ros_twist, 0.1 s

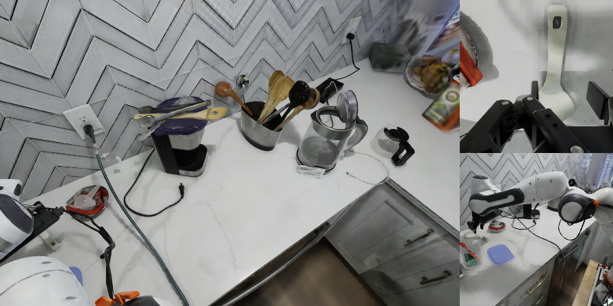R 812 231 75, 28 8 -96, -23 97 2, 55. Camera 230 -74 761, 48 -40 -78, -64 -77 0

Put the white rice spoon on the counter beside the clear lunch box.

twist: {linear: {x: -0.014, y: -0.007, z: 0.066}, angular: {x: 0.00, y: 0.00, z: 0.00}}
gripper: {position: 0.088}
